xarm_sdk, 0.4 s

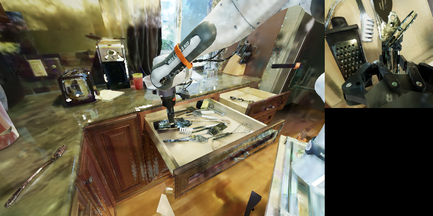R 545 188 -55, -21 -2 -98, -64 76 12, 43. Camera 205 602 336, 62 -62 -48, -72 -70 -3
arm.set_servo_cartesian([545.0, 188.0, -55.2, 172.8, -9.8, -138.4])
arm.set_gripper_position(414)

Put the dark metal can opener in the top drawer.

arm.set_servo_cartesian([551.1, 185.1, -39.9, 174.2, -10.4, -139.5])
arm.set_gripper_position(26)
